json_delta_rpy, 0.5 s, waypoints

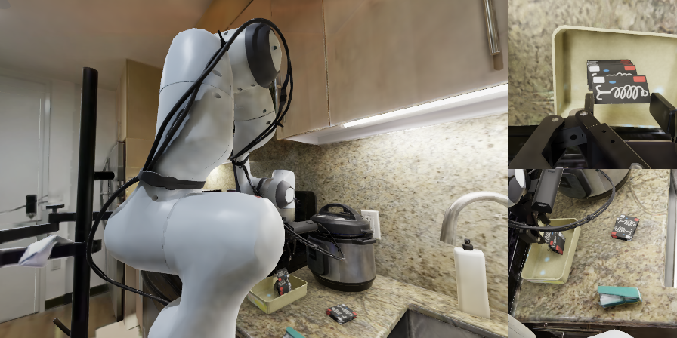R 405 261 94, -3 6 -100, -100 -6 3, 55. Camera -100 -287 404, 59 80 6, 81 -59 -4

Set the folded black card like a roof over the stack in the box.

{"arm": {"position": {"x": 3.2, "y": -2.4, "z": -22.0}, "rotation": {"roll": 0.3, "pitch": -0.7, "yaw": 0.6}, "grip": 0.66}}
